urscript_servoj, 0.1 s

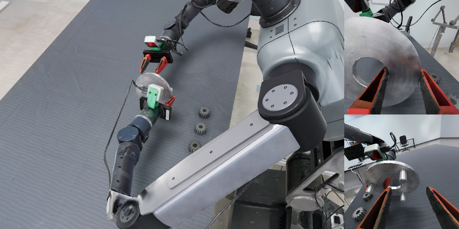R joints 8 127 -74 88 -28 -108, 392 -110 155, 11 99 -10, 96 -13 -26, 56. L joints -5 145 -74 -59 27 99, 315 -27 127, -20 -97 -14, -98 20 1, 45. Camera 122 614 829, 17 -62 -77, -97 -26 0
servoj([0.1445, 2.2140, -1.2895, 1.5354, -0.4901, -1.8789]) # right
rq_move(101) # right
servoj([-0.0943, 2.5240, -1.2913, -1.0297, 0.4678, 1.7230]) # left
rq_move(133) # left

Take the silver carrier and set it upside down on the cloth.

servoj([0.1615, 2.1709, -1.2662, 1.5242, -0.5046, -1.8625]) # right
servoj([-0.0958, 2.5200, -1.2782, -0.9863, 0.4503, 1.6789]) # left
rq_move(201) # left
